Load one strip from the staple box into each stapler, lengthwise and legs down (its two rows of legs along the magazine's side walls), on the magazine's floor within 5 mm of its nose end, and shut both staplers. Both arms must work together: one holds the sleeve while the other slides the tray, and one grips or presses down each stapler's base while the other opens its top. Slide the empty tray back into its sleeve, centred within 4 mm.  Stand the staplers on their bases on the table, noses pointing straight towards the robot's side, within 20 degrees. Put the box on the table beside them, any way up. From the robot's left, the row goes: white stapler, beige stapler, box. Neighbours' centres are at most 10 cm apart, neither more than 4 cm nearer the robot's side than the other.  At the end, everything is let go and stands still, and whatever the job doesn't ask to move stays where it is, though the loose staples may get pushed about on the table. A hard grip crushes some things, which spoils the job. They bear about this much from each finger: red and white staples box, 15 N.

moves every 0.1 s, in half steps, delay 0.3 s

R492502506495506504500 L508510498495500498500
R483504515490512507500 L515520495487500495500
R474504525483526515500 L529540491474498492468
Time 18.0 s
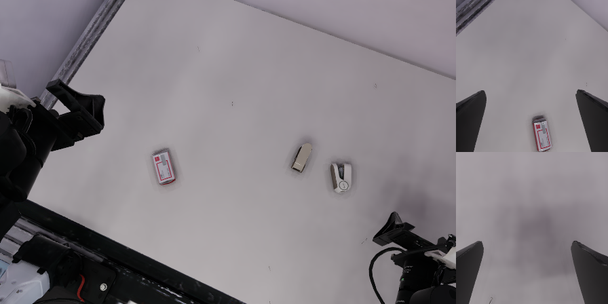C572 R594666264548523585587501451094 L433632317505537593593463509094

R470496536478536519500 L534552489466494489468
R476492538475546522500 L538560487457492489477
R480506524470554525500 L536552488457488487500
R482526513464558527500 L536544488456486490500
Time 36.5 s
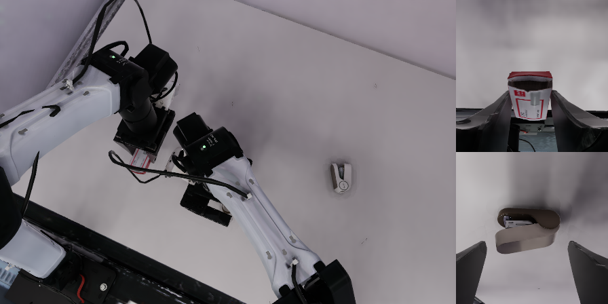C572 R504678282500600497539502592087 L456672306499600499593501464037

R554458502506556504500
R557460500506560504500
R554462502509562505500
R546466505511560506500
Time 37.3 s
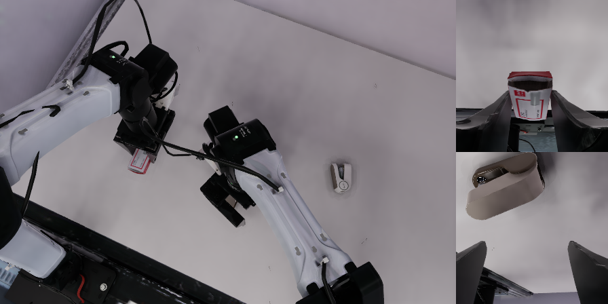C572 R515675278502600493570504571087 L456672306499600499593501464037

R543472522516562506500
R544474519515562504500
R542474520515562504500
R542476520515562504500
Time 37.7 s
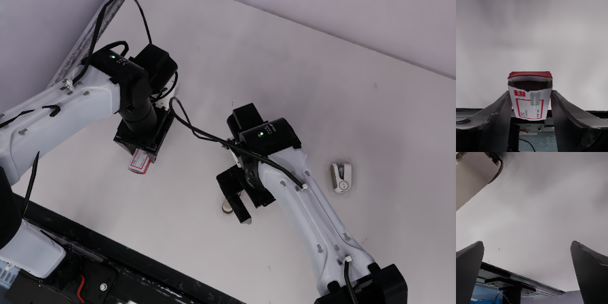C572 R522675277502600493588502547093 L456672306499600499593501464037

R543476522517560503500
R544474524517560503500
R545474526516560501500 L516498491
R545476526516562501500 L534498482
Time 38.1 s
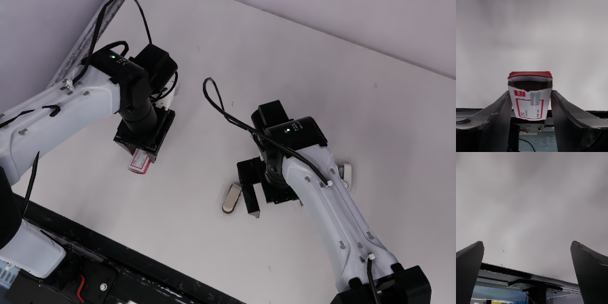C572 R528675277501600493598500521093 L456672306499600499593501464037

R545478526516560501500 L559496471
R544478524513558500500 L579496461
R533476524515546500500 L570494470
R531474525515540500500 L575488476
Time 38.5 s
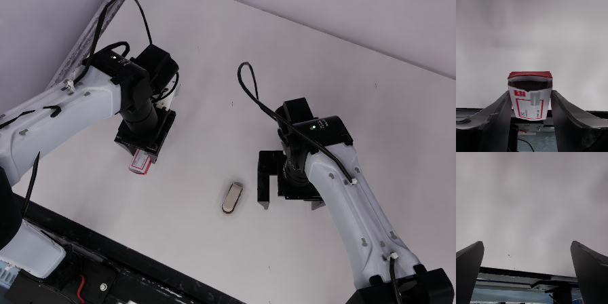C572 R534676278500600495600499493093 L457672305499600499593501464037

R529476524515538500500 L580482478505494496500
R533476524515540500500 L591482473505494496500
R532474521515532500500 L575484476505496496500
R532474523515532500500 L576486474503494497500
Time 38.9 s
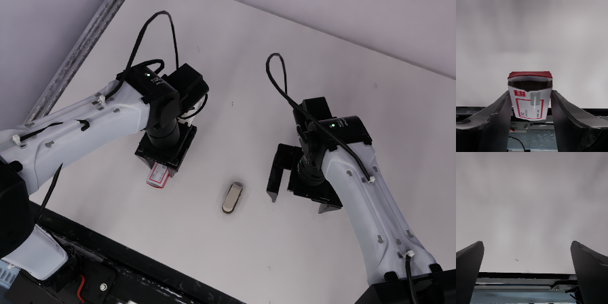C572 R538676279500600495596498472093 L467673299497600497592502461037

R532474523515532500500 L576486474503492497500
R533476524514536498500 L588486471503492497500
R532476521513530499500 L574488475503494497500
R532476523513532499500 L575486468
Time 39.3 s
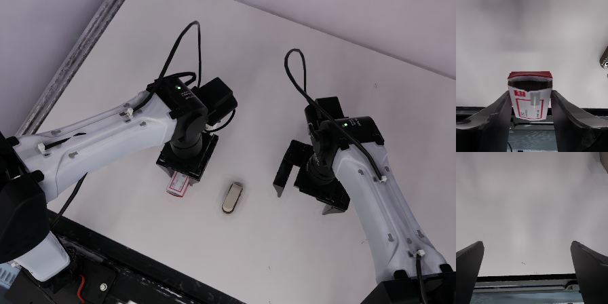C572 R541677280500600496591498458093 L478672294497600498592502461037

R532478523513534499500 L576486469501494497500
R536478525513538499500 L589486468503494497500
R532478523513530499500 L572488474503494497500
R533478524512532497500 L573488467
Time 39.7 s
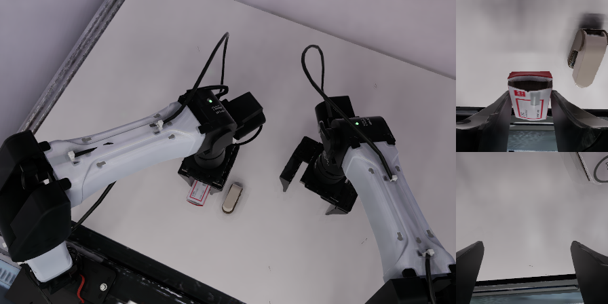C572 R543677282500600496584498446093 L488672289497600498592502461037

R533480524512532497500 L574488464501494497500
R537480527512536497500 L589486463501494497500
R534480526512530497500 L570490470501494497500
R538482529514534496500 L569490464
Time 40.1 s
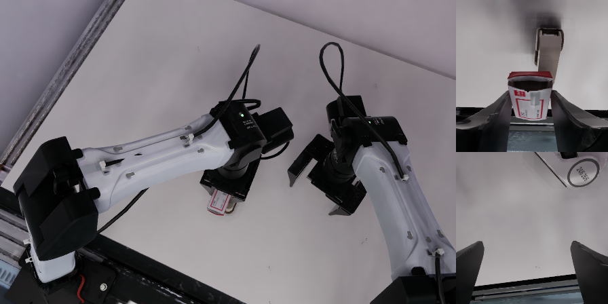C572 R546677283500600496576497435093 L499672284497600499592503461037

R538484531514538496500 L568488460
R539484533514538496500 L572486465
R547486536511546495500 L570494466
R551488538511552495500 L562500463
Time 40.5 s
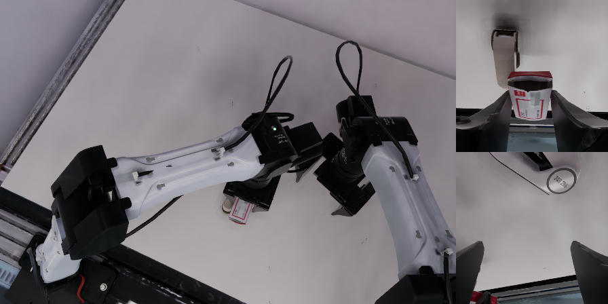C572 R549677284500600496566497425093 L510673279496600499592503462037

R555490543511556495500 L548514469
R557494542508560494500 L537528476
R553500539506558495500 L519538485
R549502535505552496500 L517538490
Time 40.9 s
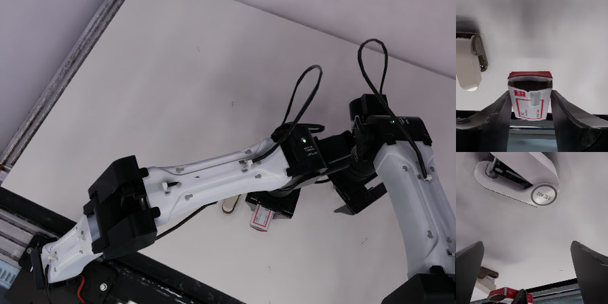C572 R553676286501600498553498415093 L519674276497600499593502463037

R542500529503544497500 L513540494
R535498523503532497500 L515530495501498493500
R531496519503528497500 L516526497501500493500
R528496513503524497500 L519520498503500492500
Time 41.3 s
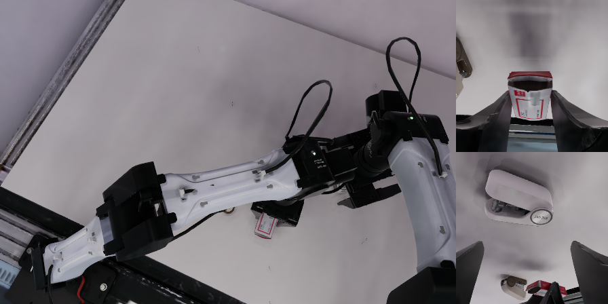C572 R559677291502600500527499404093 L521679273494600499593505463037

R530496513503522497500 L519518498501500493500
R531496514500522496500 L516520497501500493500
R530496513500518496500 L516516497
R527496510500512496500 L514518496
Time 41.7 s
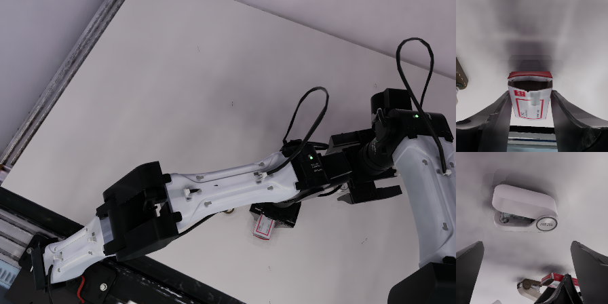C572 R561677293502600500516500401093 L521684273495600499593504463037

R521496503501508497500 L514516498
R521496503501506497500 L514514496
R521496503501506497500 L512512497
R521496503501506497500 L514506496
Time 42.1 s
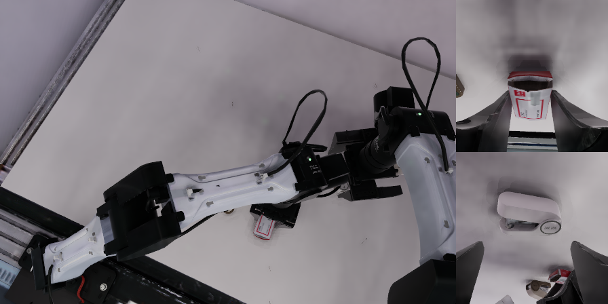C572 R562677295502600500510500400093 L521686273496600499593504463037

R519496502 L512506497
R512496503 L511504495
R503498503 L511504495
L509504496
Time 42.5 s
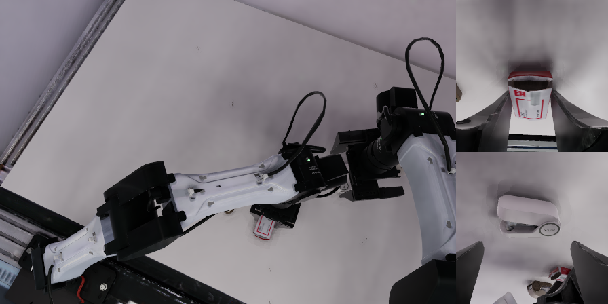C572 R564677295502600500508500400093 L522687273496600499593503463037

L505502497
L504502498
L504502498
hold
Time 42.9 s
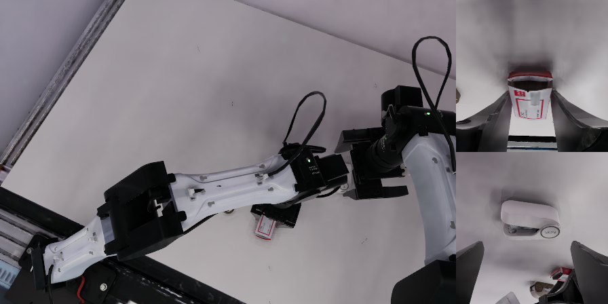C572 R565676295503600500507500400093 L522687273497600499593502463037

hold
hold
hold
hold
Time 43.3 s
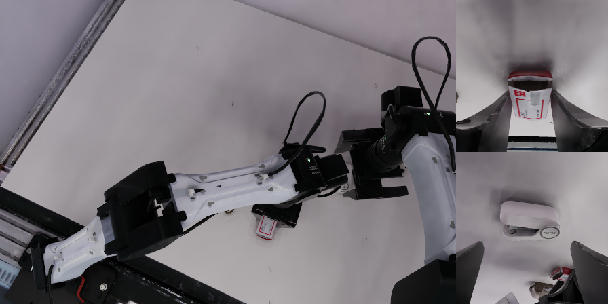C572 R565677295503600500507500400093 L523687273498600499593502464037

L500502500501500502517
L500502500501500502517
L500500500501500502514
hold
hold
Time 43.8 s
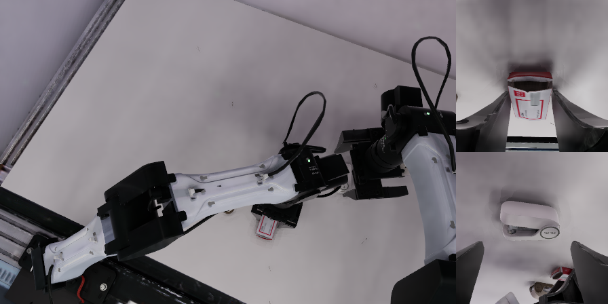C572 R565677295503600500507500400093 L523688273498600499593502464046

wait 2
R499504498500498509495 L500482500
R497510497499498516495 L499468503
R494516496499496527495 L499448503
R491520495499496536500 L498430505
R492520497501496535500 L490424511
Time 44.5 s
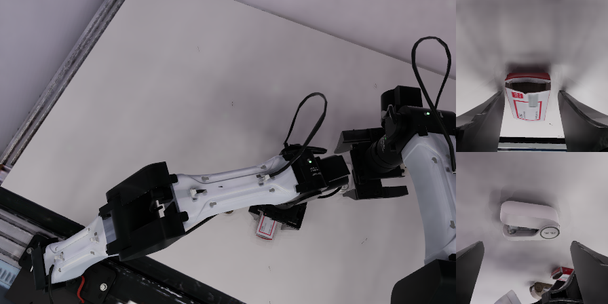C572 R565677295503600500507500400091 L523688272498600499593502464053

R490518498501494530500 L481424515
R487522500502494523500 L458438524
R486528502503494516500 L444440532
R490530502505496511500 L427440547
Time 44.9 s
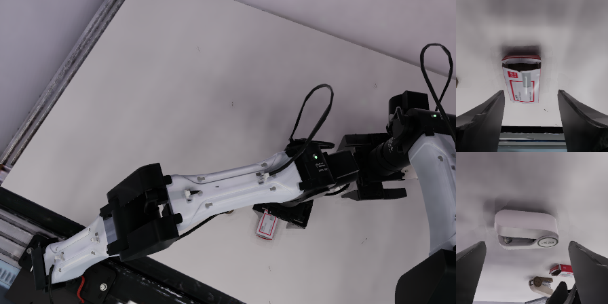C572 R565680294491600498506498400088 L525681273499600499593501463053

R495532503504496509500 L413432560502502495500
R496530500503496507500 L422430556505504491500
R496520502505498506500 L427434558506506489495
R496516502504498505500 L428444555506508489495
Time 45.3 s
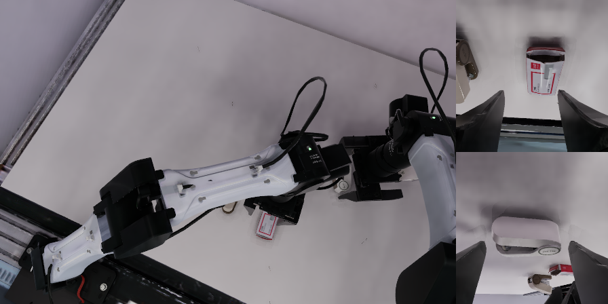C572 R564683294486599497507498400088 L518679275493600497593505464053

R496510500503498505500 L422452556505510491493
R496506502503498505500 L440458547505508491493
R496504502503498505500 L441456549506508489493
R496504502503498505500 L437458549506510489493
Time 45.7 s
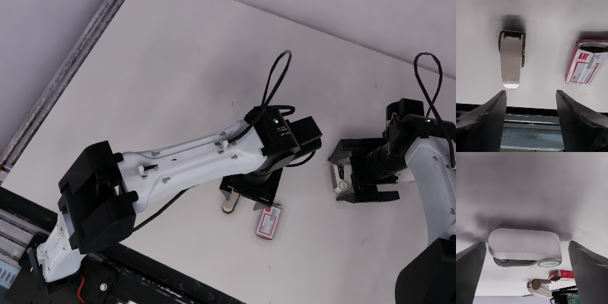C572 R564686294485599497508499400088 L506673282493600496593505465049

R498504501503498505500 L420460552507510490493
R500506500 L438460546507508490493
R501506497 L436462547508508490495
R500506496 L434466548507510490500
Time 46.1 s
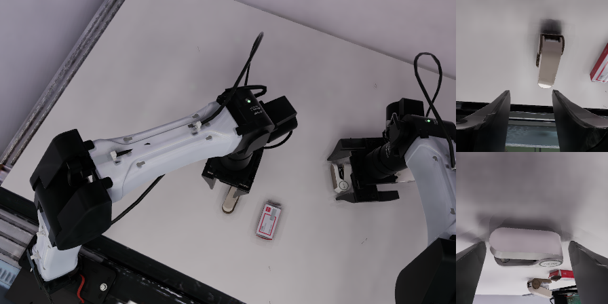C572 R564686294485599498508499400088 L498671287493600495593505463041

R498504496 L423470549506510493500
L437470545507508492500
L443470539507508492500
L452474529507510492500
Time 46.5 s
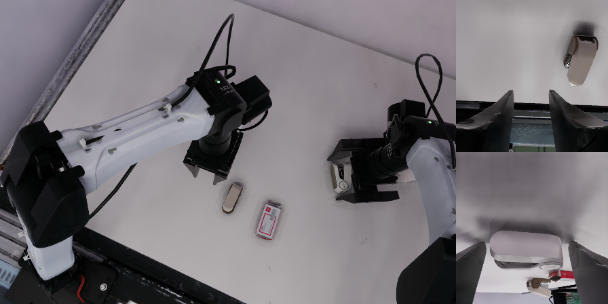C572 R564686294483599499509500400088 L488669294494600495592503462034

L452474529507510492500
L453476528507508492500
L460474527507506492500
L468476521508506494500
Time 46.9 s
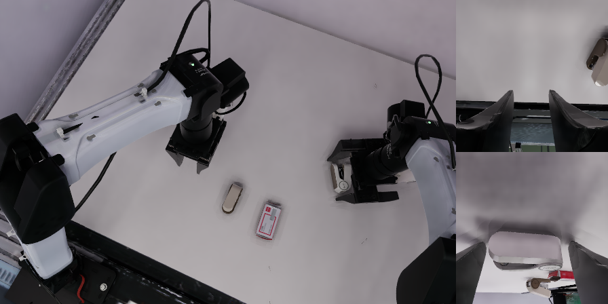C572 R564686294483599499509500400088 L480668299495600495592503461034

L471476518508506494500
L472476515508506494500
L470476516508504494500
L471476518508504494500
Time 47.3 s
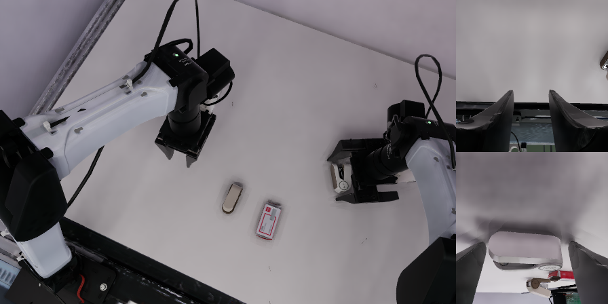C572 R564686294483599499509500400088 L476668303495600495592502460034

L474476516508504494500
L479478512508504494500
L484478508508502494500
L487478506508502494500
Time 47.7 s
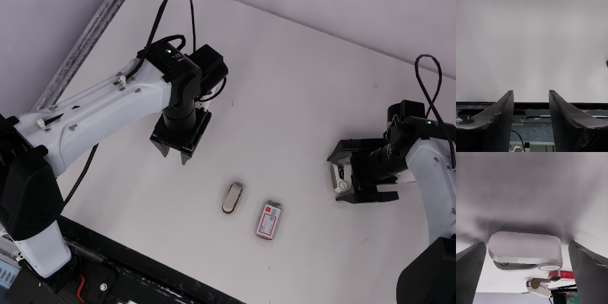C572 R564686294483599499509500400088 L473667304496600495591502459034

L487478506508502494500
L487476506508502494500
L490478507508502494500
L494484505506502495500
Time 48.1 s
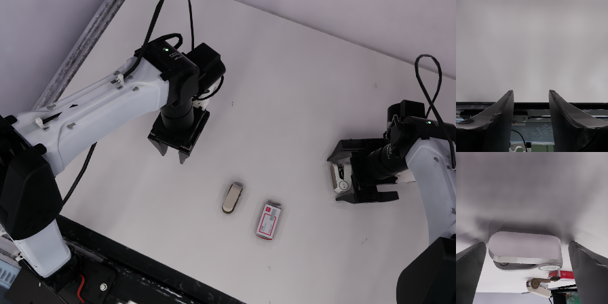C572 R564686294483599499509500400088 L472667305496600495591502458034

L497496503
L500506500
L500508500
L500506500
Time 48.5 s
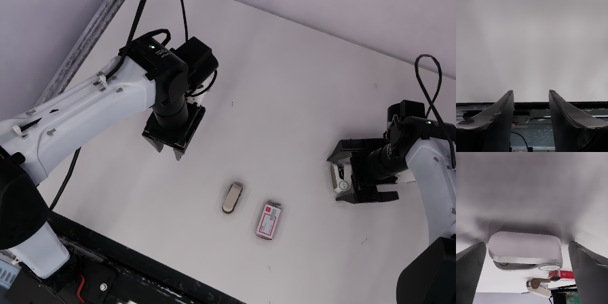C572 R564686294483599499509500400088 L471664305499600499591500458034

L500506500
L500506500
L500504500
L500504500
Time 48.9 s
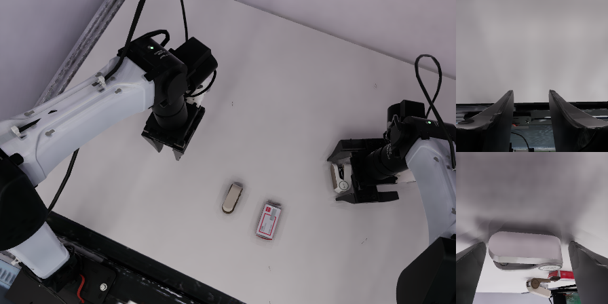C572 R564686294483599499509500400088 L471664305499600499590500457034

L500504500
L500504500
R500500500500500500460 L500504500
R500500500500500500460 L502504499
R500500500500500500460 L502504499
R500498500500500500460
R500500500500500500460
R500500500500500500460
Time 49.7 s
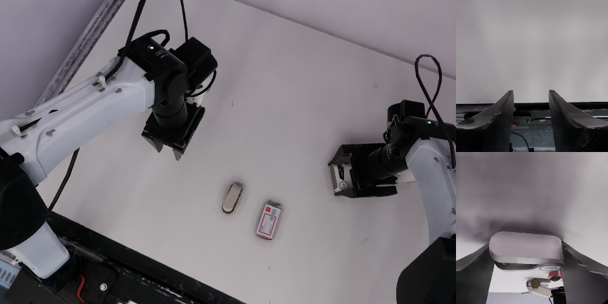C572 R564686294483598499509500400065 L471664306499600499590500457034

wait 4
R500482500
R500466500
R497456499501496497490
R494444501503492497490
R493446499506482489490
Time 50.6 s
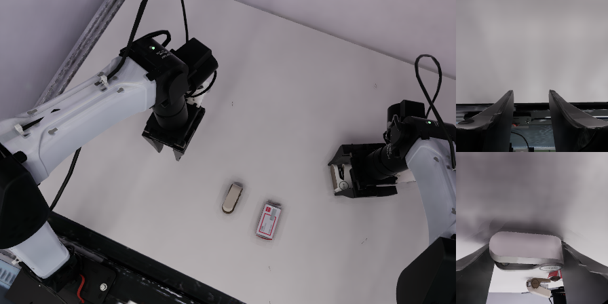C572 R564686294483598498509500400065 L471665305499600498590500457034

R494448492509472481490
R493452485511460471490
R492448484514452467490
R496446482518450463490
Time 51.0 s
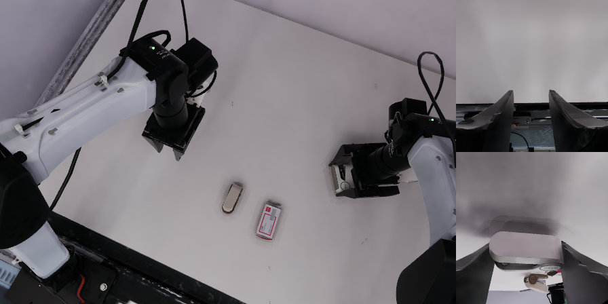C572 R564684293483599496511498401065 L471665305499600498590500457034

R503450488523448463490
R509456491524448462490
R510458498529448462490
R510462502532448463490
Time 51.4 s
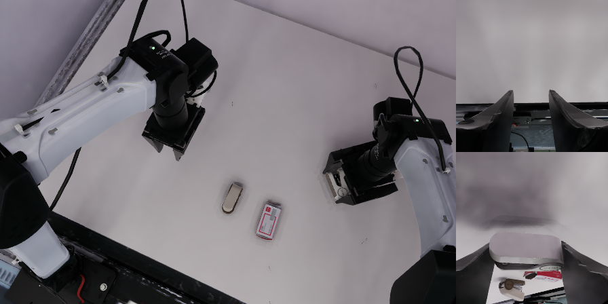C572 R560682288495600495531497405065 L471665305499600498590500457034

R509462505534448464490
R509460511537448465490
R509458516540448466490
R508460516542448467490
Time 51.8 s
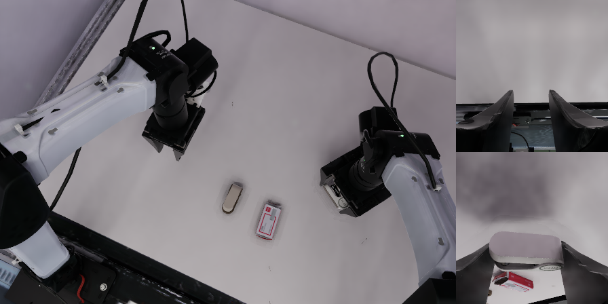C572 R559681283508600501552497415065 L471665305499600498590500457034

R507460519542448467490
R507460521546448470490
R507458525547448472490
R505458526549450473490
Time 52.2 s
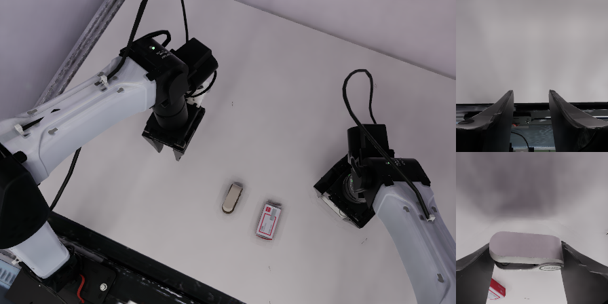C572 R558680278516598514571498429065 L471665305499600498590500457034

R503456530552450474490
R499458531554450478490
R498456534554450479490
R499456536556450483490
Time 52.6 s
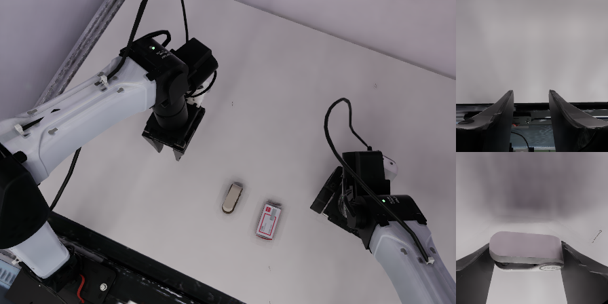C572 R558680273519594530586499448065 L471665305499600498590500457034

R497454537556450487490
R493454536557448489490
R491452537558448493490
R488450536559448495490
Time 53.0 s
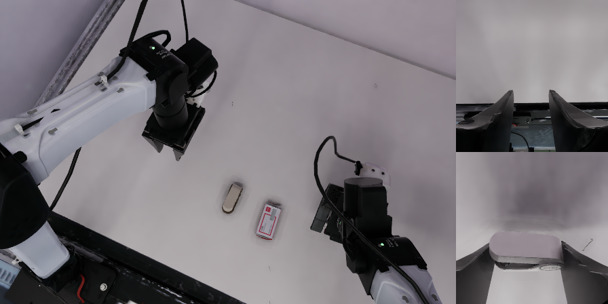C572 R558681269516587547595499469065 L471665306499600498590500457034

R490448535560448497490
R488446536561448498490
R485446535562448500490
R485446534561446503490
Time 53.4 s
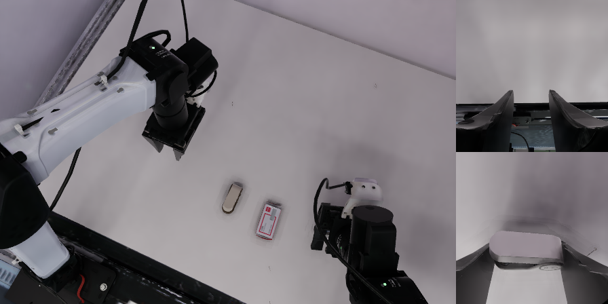C572 R556682266504579562600502492065 L471664306499600499590500457034

R484444532562446505490
R481442531562444506490
R479440527563444508490
R476440524564442510490
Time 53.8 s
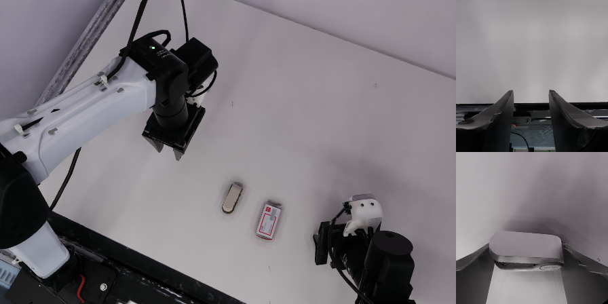C572 R556683263489570571599504511065 L471664306499600499590500457034

R476444520562442511490
R475452512560442512490
R473454508559440513490
R474454505559440513490
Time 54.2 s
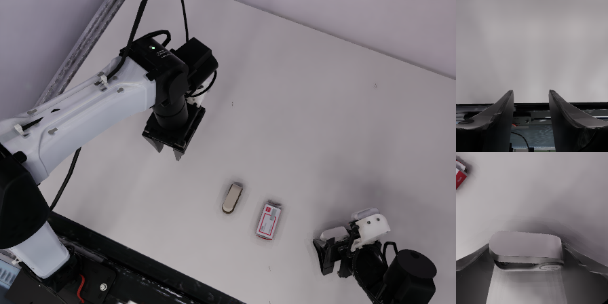C572 R555683262467553578594509534065 L471664306499600499590500457034

R475452503559442513490
R479462503553450509490
R484470503546460503490
R487472506539470499490
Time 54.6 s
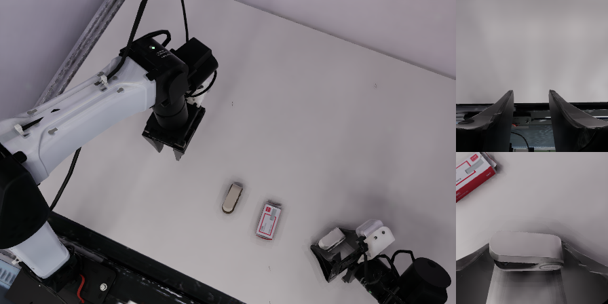C572 R552684260445536575583513554065 L471664306499600499590500457034

R493476510531480497490
R499482512526488495490
R503488512522492494490
R505490511519494493490
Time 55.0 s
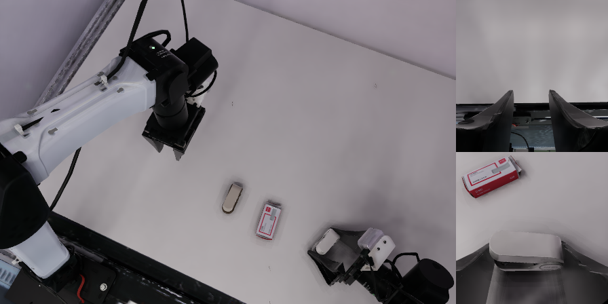C572 R550684259432524569573510568065 L471664306499600499590500457034

R504494509517494494490
R506500508514496496490
R506500508512498497490
R505500506509498496490
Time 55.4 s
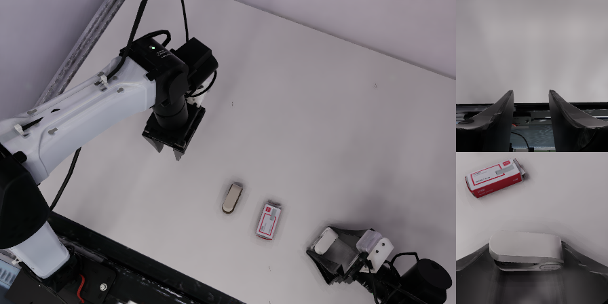C572 R549684260430521568571507570065 L471664306499600499590500457034

R505498506
R507498506
R507498506
R506498504
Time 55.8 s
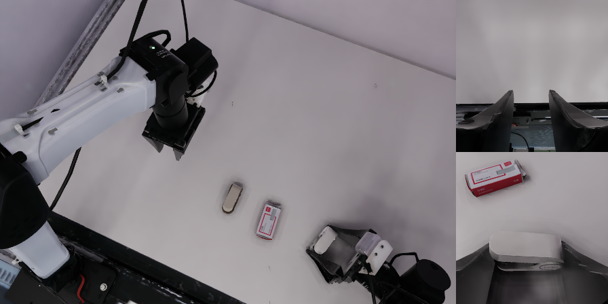C572 R549685260429518568569503572065 L471664306499600499590500457034

R506498504
R504498505
R504498505
R504498505
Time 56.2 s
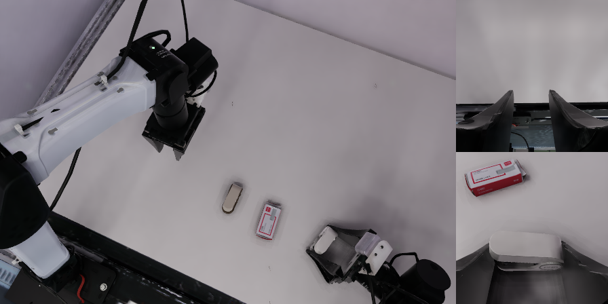C572 R549685260429518568569502572065 L471664306499600499590500457034

R503498505
R503498505
R502498504
R502498504
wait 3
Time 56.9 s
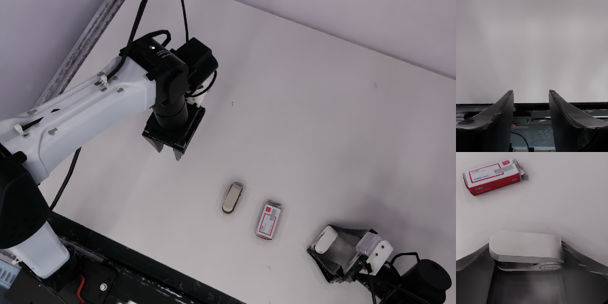C572 R550685261429518568569501572065 L471664306499600499590500457034

hold
hold
R501498502500500500524
R501498502501500502524
R500498500501500502522
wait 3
